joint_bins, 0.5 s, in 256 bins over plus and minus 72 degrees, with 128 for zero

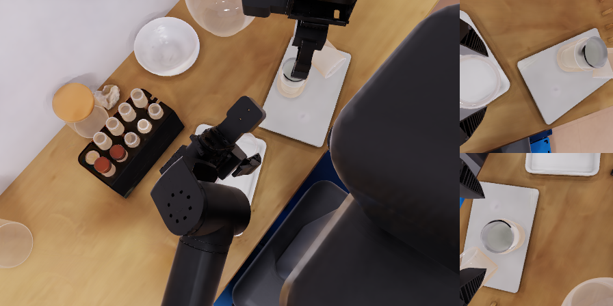R joints -36 -63 48 -115 -140 77 -73, 282 -254 162, 0 4 -100, 49 -87 -3, 84. L joints -20 28 -60 -122 -29 56 -68, 264 -51 100, -9 -50 -86, -98 18 0, 61. Camera 140 150 951, 16 -20 -97, -78 -62 0

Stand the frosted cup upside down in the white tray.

123 127 136 127 134 125 133 226 128 127 128 130 128 127 129 128
